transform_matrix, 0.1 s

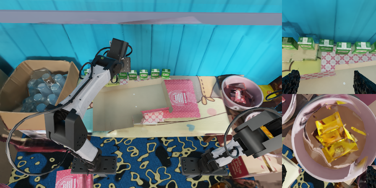R 152 -585 198, 24 -28 -93, -78 -63 -1, 94. L 416 150 261, 72 2 -70, 3 -100 0, 64. Camera -147 49 854, 55 -1 -83, 1 -100 1
right matrix: 0.580 -0.779 0.237 0.152 -0.729 -0.627 -0.277 -0.585 0.364 -0.012 -0.931 0.198; gripper: 0.094
left matrix: 0.696 0.030 0.717 0.416 0.024 -1.000 0.019 0.150 0.717 0.004 -0.697 0.261; gripper: 0.064

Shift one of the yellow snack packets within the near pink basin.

right matrix: 0.580 -0.781 0.232 0.151 -0.731 -0.624 -0.277 -0.585 0.361 -0.009 -0.933 0.197
left matrix: 0.774 -0.022 0.633 0.392 -0.023 -1.000 -0.006 0.184 0.633 -0.010 -0.774 0.239
